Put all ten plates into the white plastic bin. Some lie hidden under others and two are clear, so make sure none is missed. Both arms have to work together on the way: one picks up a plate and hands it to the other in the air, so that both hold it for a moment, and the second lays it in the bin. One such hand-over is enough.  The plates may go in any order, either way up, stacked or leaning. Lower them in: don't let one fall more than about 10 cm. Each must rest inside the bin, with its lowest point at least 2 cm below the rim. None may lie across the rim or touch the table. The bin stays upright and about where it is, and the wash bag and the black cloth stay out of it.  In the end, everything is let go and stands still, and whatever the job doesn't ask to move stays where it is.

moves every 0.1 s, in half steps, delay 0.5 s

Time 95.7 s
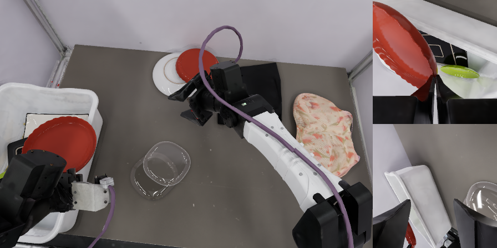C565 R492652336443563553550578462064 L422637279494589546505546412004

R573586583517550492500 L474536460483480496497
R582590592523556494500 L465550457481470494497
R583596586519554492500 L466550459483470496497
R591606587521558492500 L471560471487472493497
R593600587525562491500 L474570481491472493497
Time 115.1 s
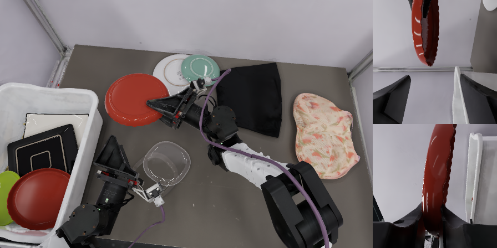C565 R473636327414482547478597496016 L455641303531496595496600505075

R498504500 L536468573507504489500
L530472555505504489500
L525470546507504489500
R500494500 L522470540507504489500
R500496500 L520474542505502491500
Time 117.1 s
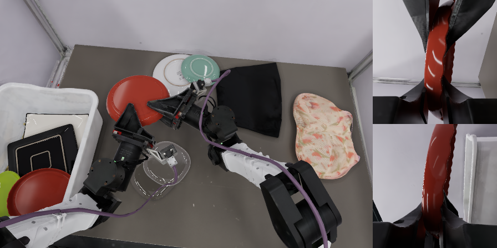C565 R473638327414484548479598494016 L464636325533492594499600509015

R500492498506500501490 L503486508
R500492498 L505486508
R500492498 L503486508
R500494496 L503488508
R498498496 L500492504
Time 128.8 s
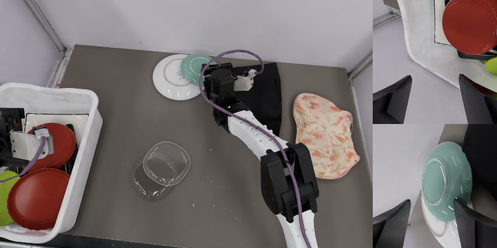C565 R516677382503539592529588462065 L395628307505582557498557418072

R503552492487500495500
R503550490487500495500
R505548487487500495500
R503542490489500495500
R503528492494500497500
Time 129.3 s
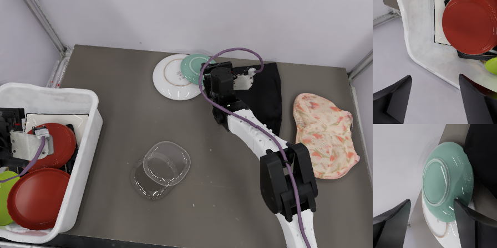C565 R516677382503539592529588461065 L395628307505582557498557418072

R500494498
R500484500
R500486500
R500486500
R500486500
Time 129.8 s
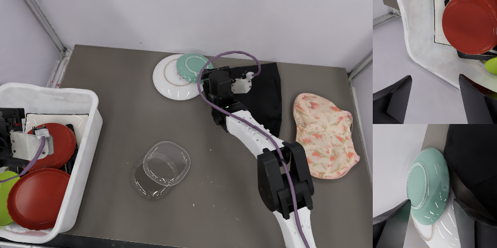C565 R516685381505545589531584456064 L395628307505582557498557418072

R500486500
R500488500
R500488500
R500488500
R502488500
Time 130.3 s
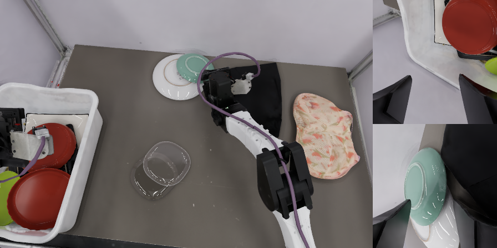C565 R516685381504544590531585457064 L395628307505582557498557418072

R504492504
R509494507
R511496513
R512496517
R508494523
R509494529
R508494535
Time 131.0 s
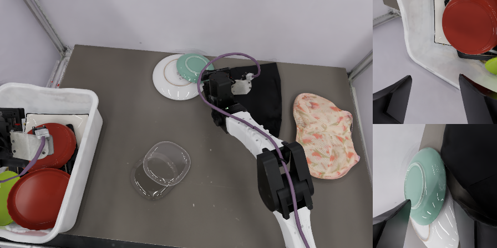C565 R516685381504544590531585457064 L395628307505582557498557418072

R506504536
R503518530
R500522524
R500518520
R500510518
R500498518505500506500
R498492520505500506500
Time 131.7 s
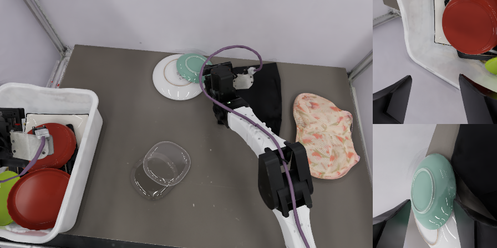C565 R518682384505544590532584457064 L395628307505582557498557418072

R498486520505500506500
R496484521507500505500
R496488521505500506500
R494488523507500505500
R494488523507500505500
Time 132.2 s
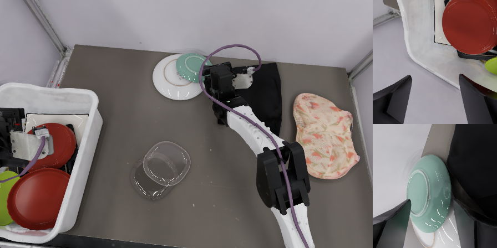C565 R518683385505546589533583455064 L395628307505582557498557418072

R496496519507500505500
R497506514505500506500
R497510512
R497510514505500506500
R497510514505500506500
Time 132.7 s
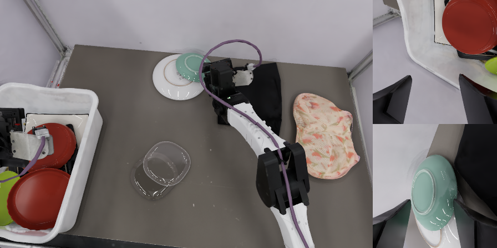C565 R517679386505546589533583455064 L395628307505582557498557418072

R497508512505500506500
R499500510504500504500
R499496508
R499496506
R498496504
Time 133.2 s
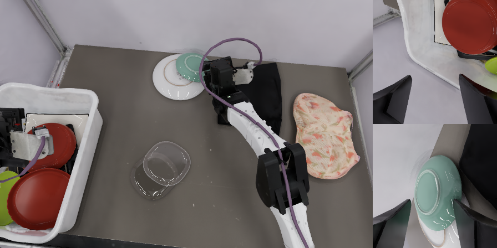C565 R517680386505546589533583455064 L395628307505582557498557418072

hold
hold
hold
R501494492 L526498517499488490500
R507490485 L550496533500476482500
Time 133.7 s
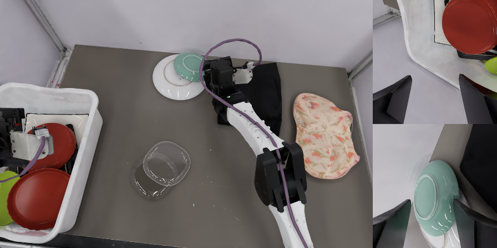C565 R517680388504544590532584457064 L395628307505582557498557418072

R508490483 L552494537500474482500
R511476475 L559484546506466477500
R513446474500500498500 L556472551510456477500
R511444475 L547470547512460479500
R506432483499496494500 L560472552512458477500
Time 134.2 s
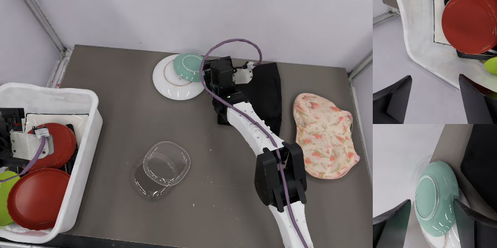C565 R517680388504544590531585457064 L396629307505583556501556417072

R505432487497494490500 L558476552511452475500
R503434490495494488500 L551474547514458478500
R503430490492492485500 L563474550515458474500
R503422492492490483500 L563474550515454472500
R503430490494492484500 L555472549516460476500
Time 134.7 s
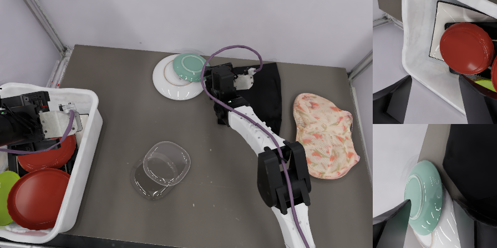C565 R518685384504547588531583454064 L409631313506584554519553417072

R504442483490490481500 L566474554515458474500
R506454477484488478500 L568478551515454472500
R504454479486488479500 L559474546515460474500
R505456469483484476500 L567476549517458472500
R509484453475482470500 L569478549517456470500
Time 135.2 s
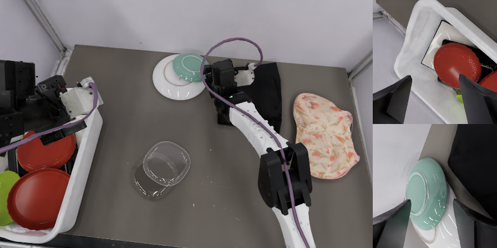C565 R518681384503551586536580452064 L420631320504582556542550424072

R509496451475484470500 L561474546517462474500
R513484434475478468500 L571478549519462472492
R520476420474474466500 L571480549519456470492
R520470424479476470500 L563474546519462474494
R523450415481474470505 L573478549521460472500
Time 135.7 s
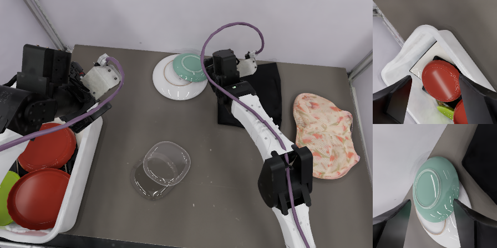C565 R518674383503555584545574450064 L431632326502581559562545436072

R525436413485470469505 L573480549521458470500
R524444421485474473500 L563476544519464474500
R525450415483470472500 L569478547521462472500
R527456411483468472500 L569482547521460470500
R527468411481470472500 L563478544521464472500
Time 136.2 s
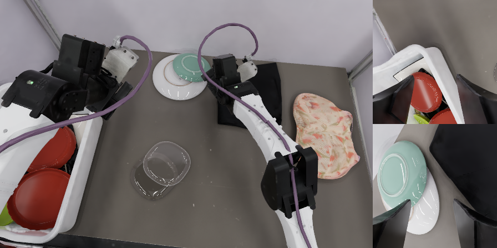C565 R521680372504568573562556445064 L443633332500578562578538451065

R530466404481468472500 L569482547521464470500
R530458404483466472500 L569484547521462468500
R529462407483468476500 L563480546521464470500
R530462402483466476500 L567484547521464470500
R532462398483466476500 L567486547521462470500
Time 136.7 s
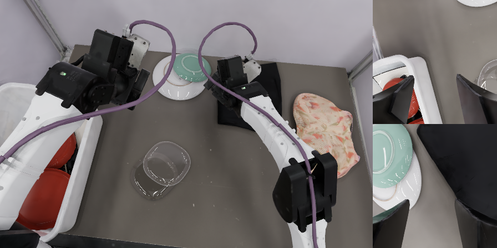C565 R525677360503575566576541450068 L454634338498575566590530469065

R532470400483468476500 L561482546521464470500
R531470396481466476500 L561486546521464470500
R533470396481462476500 L561490546521464468500
R532474398482464478500 L557486546521466470500
R535474392482462478500 L559490548521464468500
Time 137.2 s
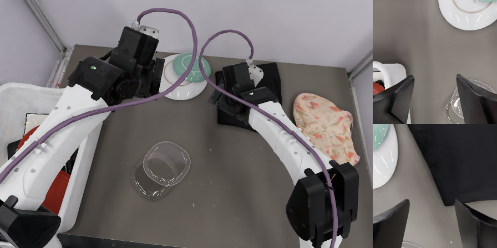C565 R529675346502581558588527461068 L465636344496572569598518487065

R535474390482462478500 L559492550521464466500
R532476400484466480500 L553488547519466470500
R528478405484466482500 L553496549521464466500
R527480409484466484500 L553502549520462464500
R520484424486472485500 L551512549520458460500
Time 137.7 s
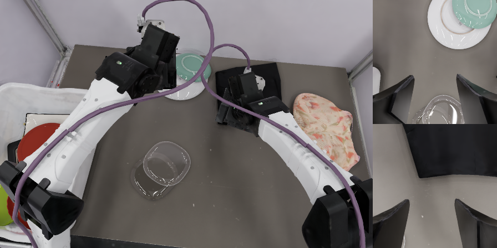C565 R534674331501587550596513475068 L475639350493569572600503506065

R514482442489480489500 L554514555524458455500
R508480461493488493500 L550516555525458453500
R507484467495490494500 L546512558527458453500
R505482469496492496500 L542510558529458451500
R505482469498492496500 L540516558529458449500
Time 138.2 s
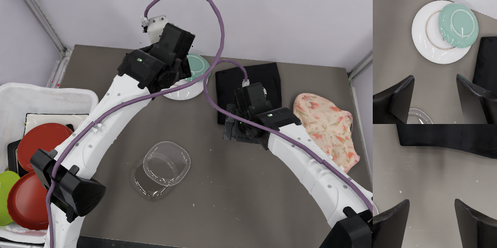C565 R539673318501590543600503491068 L484643359491565575596485524065

R503482474498494496500 L532520553531460449500
R502488480 L523528548531460449500
R501496490 L512536543531462449500
R504506496 L507514544536464444500
R504508500 L501488548544464439500
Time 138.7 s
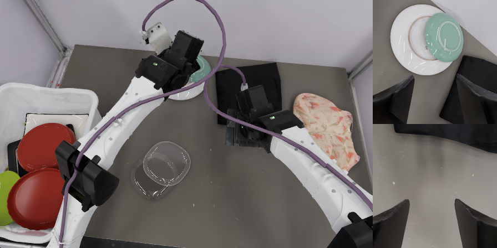C565 R540672314501592540600500496068 L492652368489561579580458543065

R502506502 L499466550548466437500
R502502504 L498442555550468439500
R502502504 L498428557548470443500
R500502504 L499424550543476451500
R500502504 L504428542535482464500
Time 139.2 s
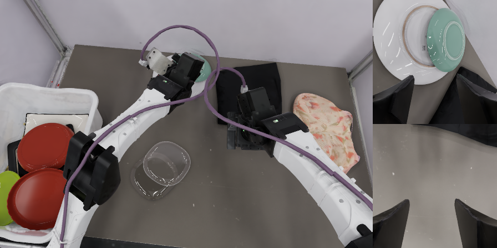C565 R540670311501592540600500499068 L494672371487560579562443554065

R502502504 L505440534528488475500
R500502504 L505452528520490484500
R500502504 L503466526517492488500
R500502504 L500474522513492493500
R500502504 L498482522512494495500
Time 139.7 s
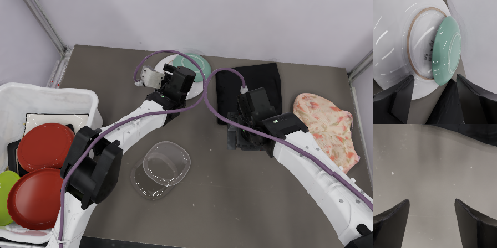C565 R540670311501592539600500499068 L493678376489550586535421551065

L498490522510494495500
L500494524510494495500
L500490522510494495500
L504482520510494495500
L504472520512494495500
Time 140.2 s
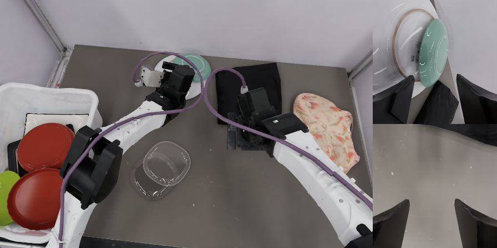C565 R541670311501592539600499499068 L494675378490547588530417547065

L504472518512494495500
L504474518510496495500
L504476518510496495500
L502478516510496495500
R498498502 L499482510508496497500
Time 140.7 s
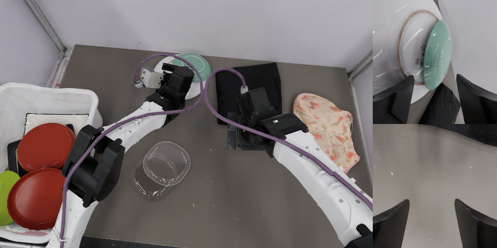C565 R541670311502592539600499499068 L493678379490547588529417548065

R500498502 L498492504
R500498502
hold
hold
hold
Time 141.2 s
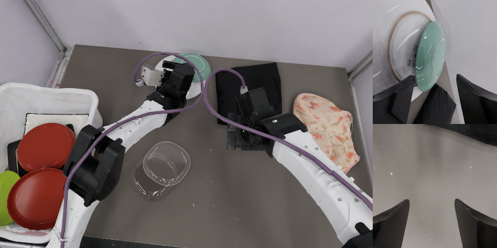C565 R541671311502592539600499499068 L494675381490544589527415545065

hold
L488506505
L475510511
L477516512
L483522510
L496530502496504502500
L508534497494506503500
L510532495494506503500
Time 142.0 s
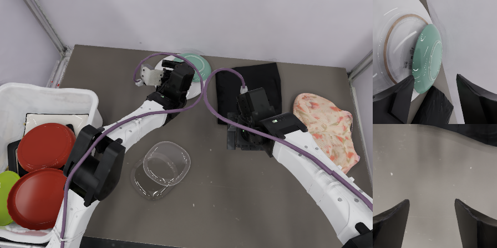C565 R541671311502592539600499499068 L493674382488542590526414544065

L510524497496506500500
L512518499498506500500
L512512503500506500500
L515514505498506500500
L515516505498506500500
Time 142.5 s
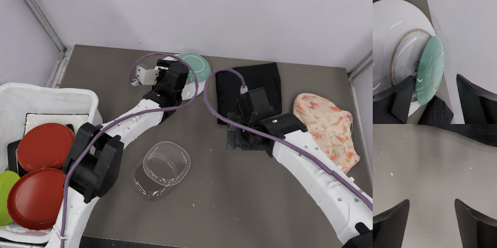C565 R541671311502592539600499499068 L489678384486542589525414545065

L517516506496506500500
L517516504494506503500
L517516506494506503500
L516516502492506503500
L514516503492506505500
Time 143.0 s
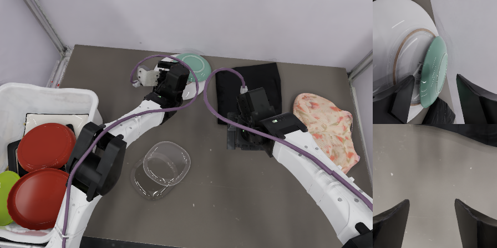C565 R541671311502592539600499499068 L490679386486541590524413543064

L514514501490506505500
L514512501490506505500
L514512501490506505500
L514508499492506503500
L514504499492506503500
